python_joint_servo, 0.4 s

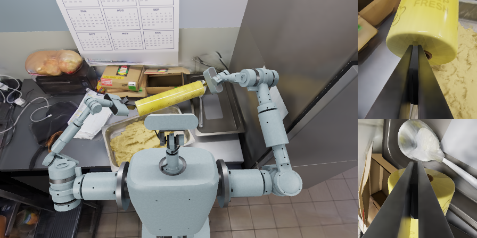R joints 40 98 -71 -63 -29 -14 -83, 751 -213 171, 50 25 -83, -73 -40 -55, 0. L joints 23 58 -49 -100 -62 71 12, 569 253 176, 38 -56 -74, -83 -56 0, 0. Camera -198 -9 1271, 52 -2 -85, -2 -100 1
right.servo_j([0.695, 1.705, -1.231, -1.095, -0.509, -0.239, -1.446])
right.gripper.move(0.000)
left.servo_j([0.399, 1.020, -0.860, -1.740, -1.083, 1.243, 0.217])
left.gripper.move(0.000)

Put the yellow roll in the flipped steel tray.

right.servo_j([0.695, 1.691, -1.214, -1.099, -0.527, -0.247, -1.433])
left.servo_j([0.400, 1.028, -0.859, -1.744, -1.084, 1.241, 0.215])
